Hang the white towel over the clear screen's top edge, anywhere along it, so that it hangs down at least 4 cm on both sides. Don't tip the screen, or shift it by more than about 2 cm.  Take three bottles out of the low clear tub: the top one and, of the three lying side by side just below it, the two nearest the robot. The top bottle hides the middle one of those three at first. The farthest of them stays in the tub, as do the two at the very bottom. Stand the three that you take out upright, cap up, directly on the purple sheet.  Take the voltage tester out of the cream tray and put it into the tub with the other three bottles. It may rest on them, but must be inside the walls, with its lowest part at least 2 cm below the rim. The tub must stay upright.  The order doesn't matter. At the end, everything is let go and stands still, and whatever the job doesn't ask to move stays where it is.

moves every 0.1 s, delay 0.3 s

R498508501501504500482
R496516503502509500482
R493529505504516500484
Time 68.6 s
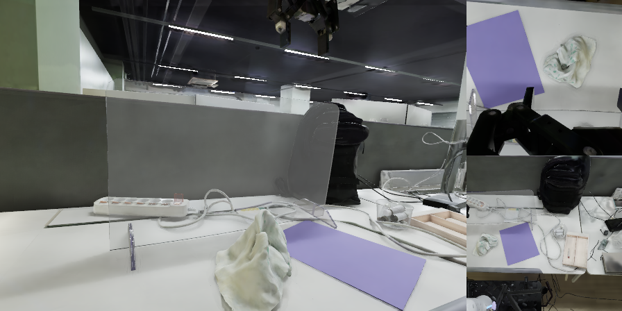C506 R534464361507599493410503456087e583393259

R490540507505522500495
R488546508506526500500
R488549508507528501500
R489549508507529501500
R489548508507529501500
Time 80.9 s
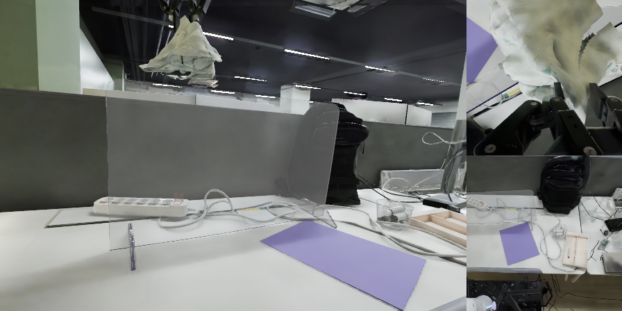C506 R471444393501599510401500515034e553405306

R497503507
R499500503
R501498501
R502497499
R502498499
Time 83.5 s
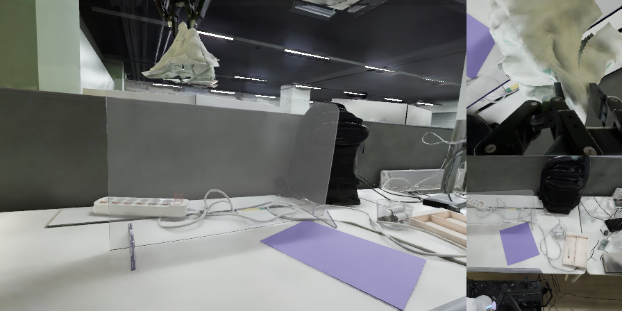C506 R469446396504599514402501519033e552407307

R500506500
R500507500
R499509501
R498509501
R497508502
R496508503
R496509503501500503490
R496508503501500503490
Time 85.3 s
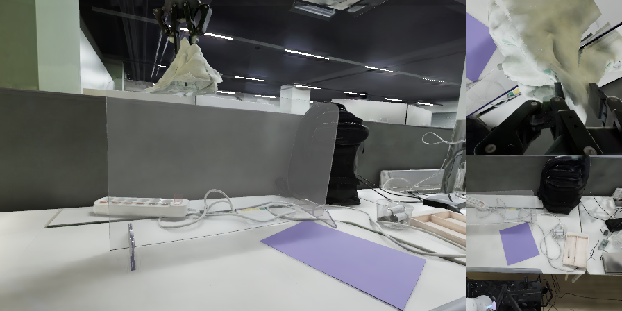C506 R471456396506599513402503518033e553405305

R494508502500501504490
R494508502501501504490
R493508502501501504490
R493509501501501504490
R494508501500501504490
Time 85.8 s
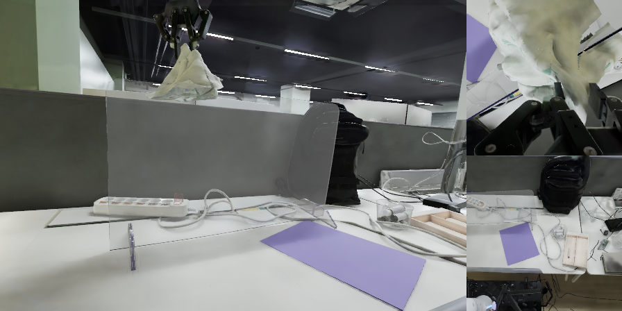C506 R471459396506599513402504518033e554405305

R494508501500501504490
R494508501500501504490
R493507501501501504490
R493508501501501504490
R493508501501501504490
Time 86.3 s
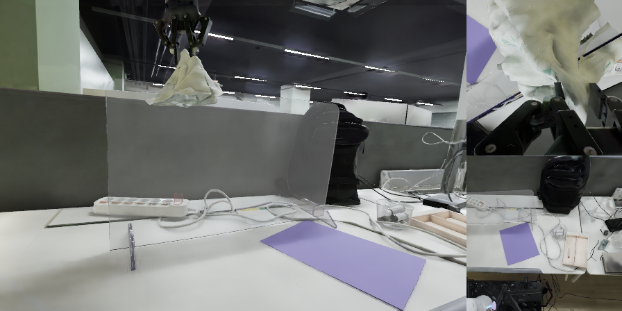C506 R471462396506599513402504518033e554404304

R494508501501502504490
R494508502500502504490
R494508501500502504490
R493507501501502504490
R492508501501502504490
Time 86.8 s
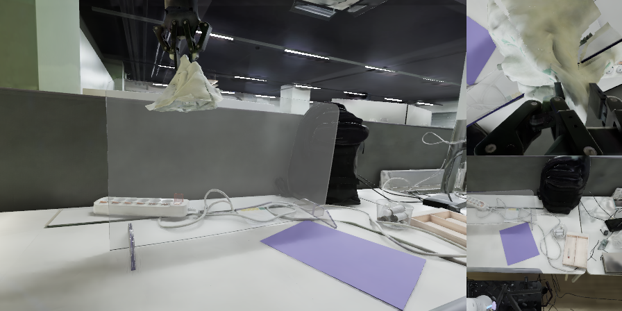C506 R472465396506599513402504518033e555404304

R492509501501502504490
R493508501501502504490
R493508501501502504490
R493508501501502504490
R493507500501502504490
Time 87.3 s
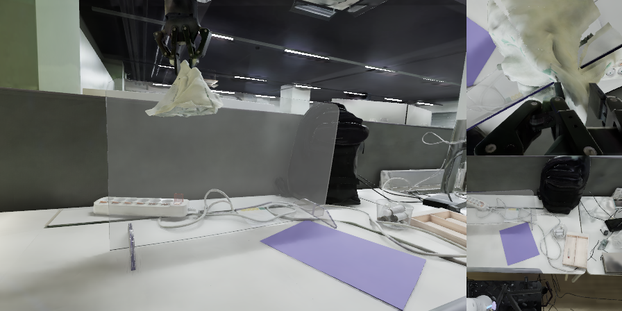C506 R471469396506599513402504517033e555404304

R493505500500502504490
R493502500500503504490
R493500500500503504490
R493500501501503504490
R492500500501503504490
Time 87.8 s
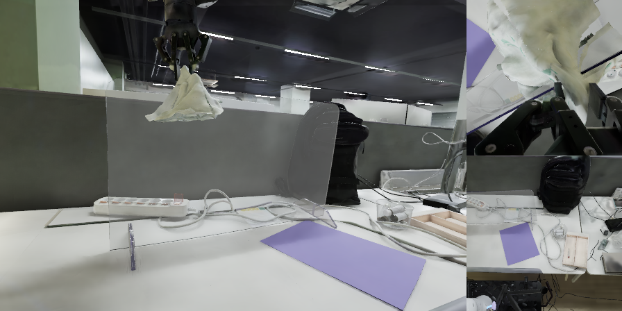C506 R472471396506599513402504517033e555404304

R492500500501503504490
R493499500500502504490
R495499500500501503490
R497499500
hold
hold
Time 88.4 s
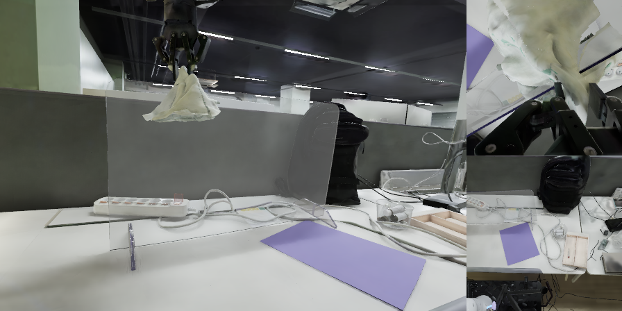C506 R470471396503599513402501519033e555404304

hold
hold
hold
hold
hold
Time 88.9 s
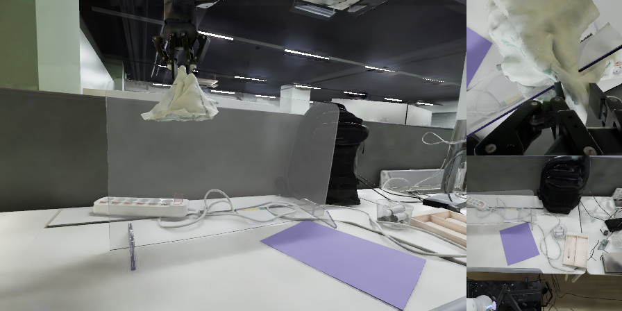C506 R470471396502599513402500519033e556404304

R500500501500500500529
R500500501500500500529
R500500501500500500529
R500500501500500500521
R500500500500500499512
hold
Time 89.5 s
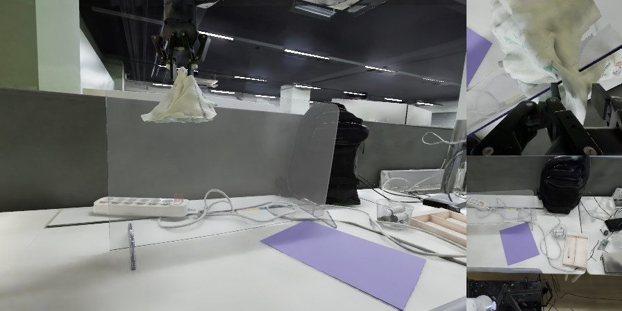C506 R470471396502599513402500519054e556404304

hold
hold
hold
hold
hold
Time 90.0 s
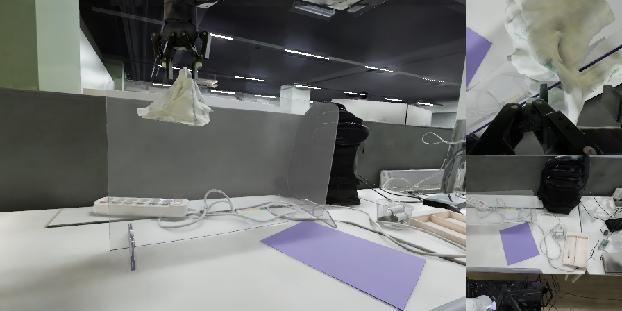C506 R470470396502599513402500519062e556404304

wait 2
R500488501
R500476501
R506456500500501499470
R511442500500502499470
R524455499500503499473
R536473497500505499484
R546492495499506498494
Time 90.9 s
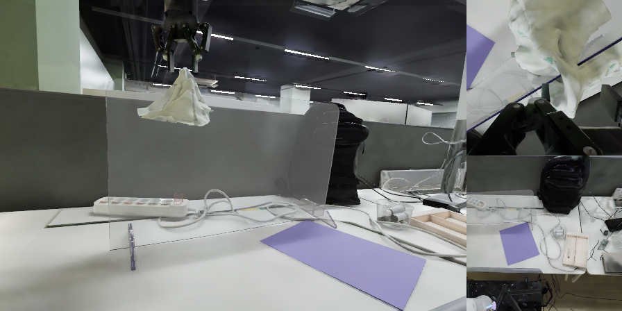C506 R472460396503599513402501521043e556403303

R540502495499505499500
R543508491498505499500
R545509489498506499500
R550509489499506500500
R541507490500505501500
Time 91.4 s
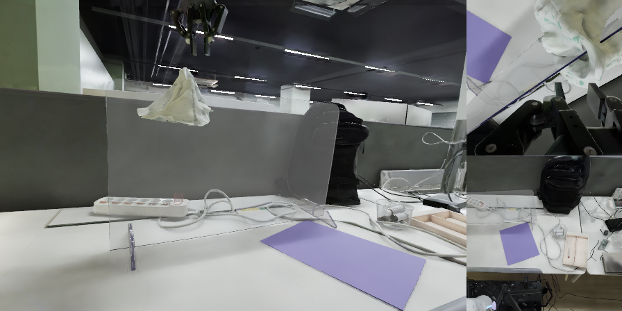C506 R483455396507599514404503527032e560400299

R541507491500505501500
R543508492501505501500
R547510493501506501500
R538509494501504502500
R539510494500505502500
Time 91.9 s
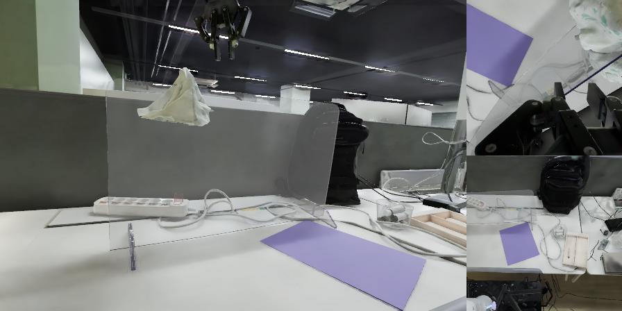C506 R500458394512599512407508536032e565396291

R541511495501505502500
R546512496501505502500
R537510497501504503500
R538511497501504503500
R539512498501504502500
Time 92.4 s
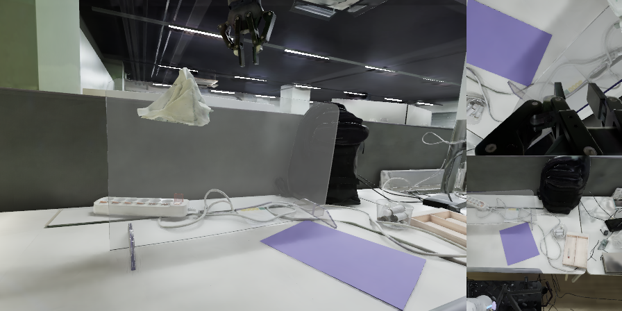C506 R515461393516598510411510544032e569394285

R544514499501504502500
R535512499501503502500
R537513500501503502500
R539514501502503501500
R544515503502504501500
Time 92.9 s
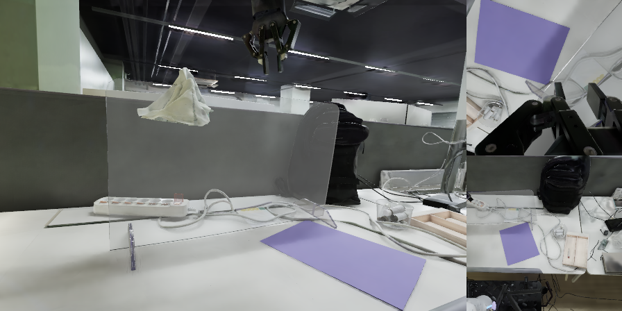C506 R528465393518598509414511551032e572393281

R537512503
R538513505502502500500
R540514506502502499500
R545516507503503499500
R538513507503502499500
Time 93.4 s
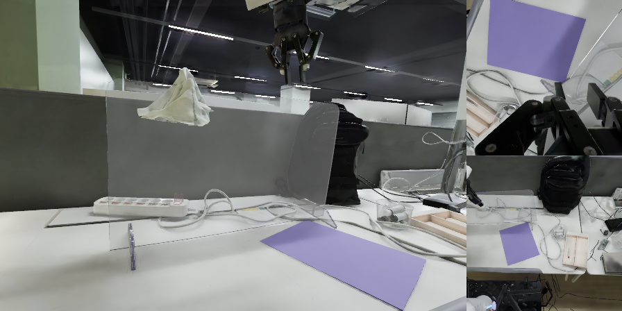C506 R542470394519598507419511558032e574393278

R540514507503502499500
R541515508503502498500
R545517510503503498500
R537514508503502499500
R537515510503503499500
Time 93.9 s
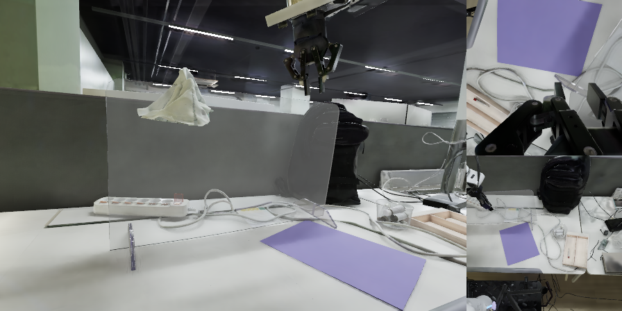C506 R554475396521598506423512563032e575393278

R538517512503503498500
R543520514503504498500
R535518513502503498500
R535520514502504498500
R536522516503504498500
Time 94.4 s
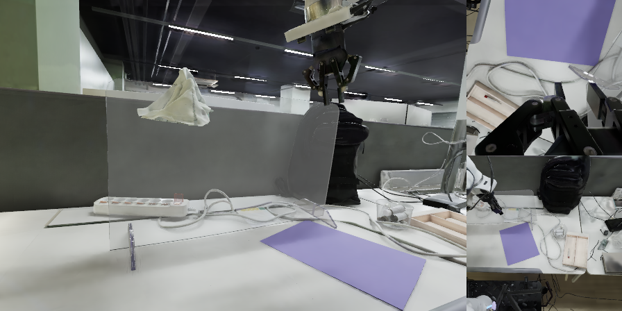C506 R568480399524597506428513568032e576393279

R540524519503505498500
R533520516503505498500
R534521517503505498500
R535522518503506498500
R539524520503506497500
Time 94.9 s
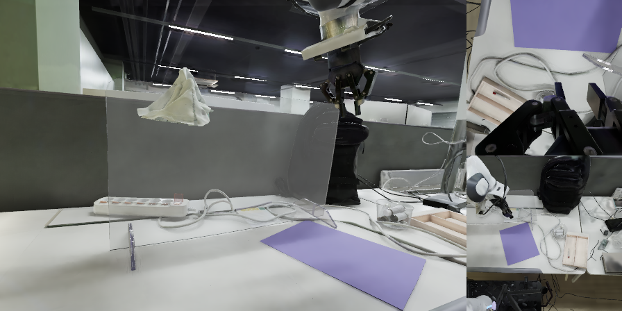C506 R581487403526596505433514573032e578393283

R533520517503505498500
R534521519503505498500
R535522521503505498500
R539523524503506497500
R532519522503505498500
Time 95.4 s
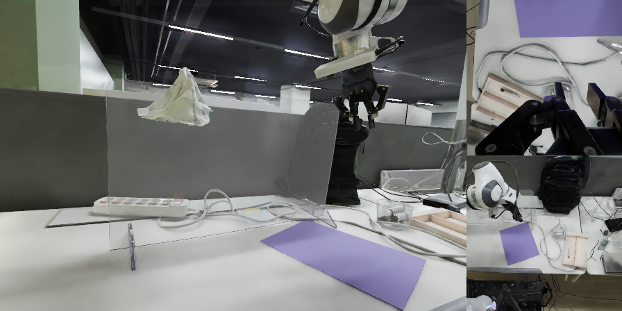C506 R593495407529596505439515578032e579394289

R533520525503505497500
R534521527503506497500
R538524529503506497500
R532520525503505498500
R533522526503505497500
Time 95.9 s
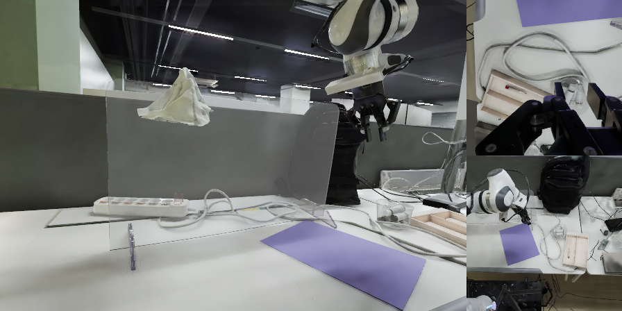C506 R604502411531595504445515582032e580397297

R535522527504505497500
R538524530504506496500
R532520526503505497500
R533522527503505497500
R534523529503505497500
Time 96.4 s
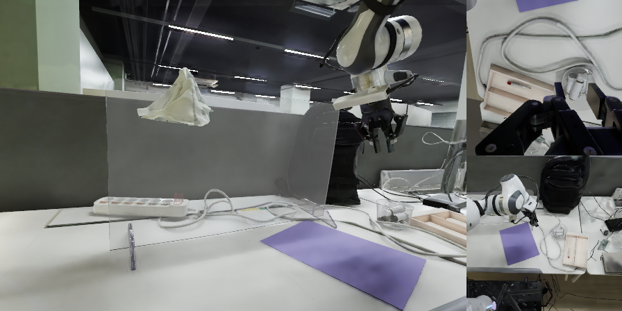C506 R615510417534594503452514587032e582400306

R538526531504506496500
R532521527503504497500
R533523528503504497500
R534524529504505496500
R538526532504506496500
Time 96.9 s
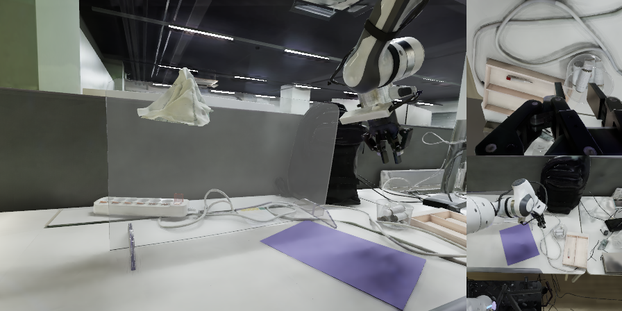C506 R626520424537593502459514590032e585407316

R532522528504504496500
R532525529503504496500
R533527530503504496500
R535529532504505496500
R530524528504504497500
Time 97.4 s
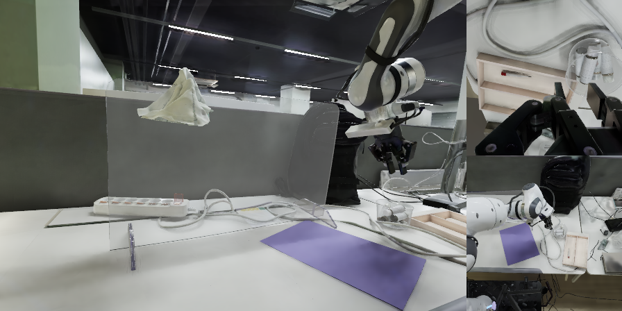C506 R636528431539592501466513593032e587415326

R525528527503503497500
R520528525503502498500
R516528525503502498500
R514526523503501498500
R513522521503501498500
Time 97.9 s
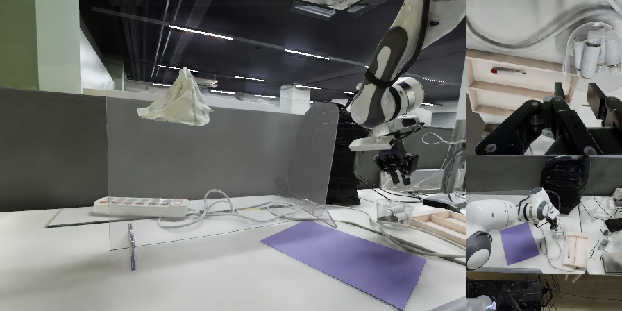C506 R643537436542591500471513595032e589423333

R511515517
R509512515
R508510513
R507509512
R506510511
